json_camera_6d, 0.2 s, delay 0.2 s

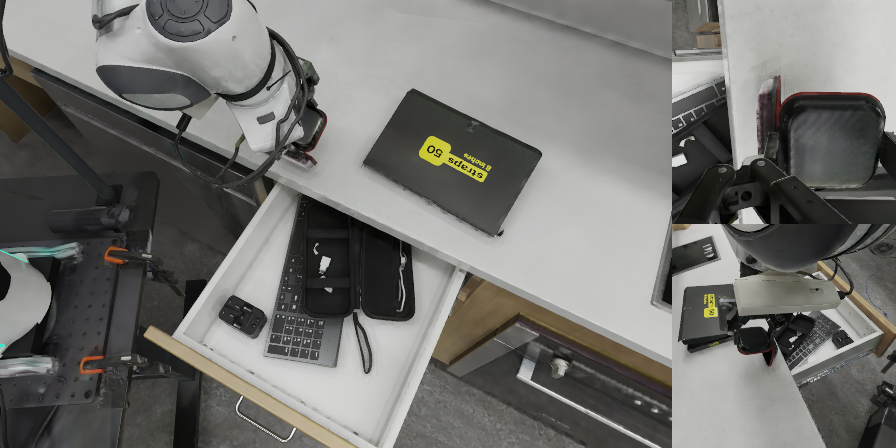R -58 -159 701, 20 8 98, 45 -90 -2, 69. Camera 658, -1 -44 -90
{"arm": {"position": [-0.058, -0.159, 0.701], "rotation": [-0.872, -0.438, 0.216, 0.446, -0.895, -0.015], "gripper": 0.069}}

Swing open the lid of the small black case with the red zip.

{"arm": {"position": [-0.063, -0.150, 0.694], "rotation": [-0.878, -0.424, 0.222, 0.330, -0.873, -0.359], "gripper": 0.029}}
